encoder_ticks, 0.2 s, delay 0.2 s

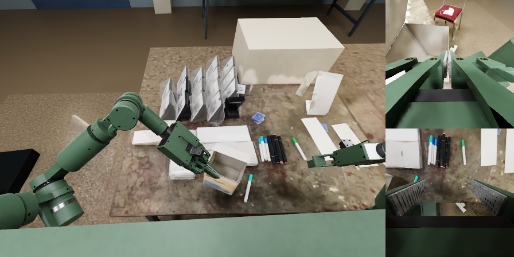R joints 122 -85 72 135 15 -147 -150, 361 -444 215, 29 -2 -96, -2 -100 2, 85. L joints -121 -101 145 -94 -55 86 43, 345 -78 213, -30 -65 -70, -90 43 -1, 2. Torso joints 171. Base. Head -2 54. Camera 115 2 789, 59 -2 -81, -5 -100 -1
3434,1085,2869,3582,2223,377,338,85,676,896,3700,977,1423,3032,2535,2,171,0,0,2048,2026,2666

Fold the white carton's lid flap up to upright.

3434,1085,2869,3582,2223,377,338,85,727,877,3720,976,1467,3017,2549,0,171,0,0,2048,2027,2665
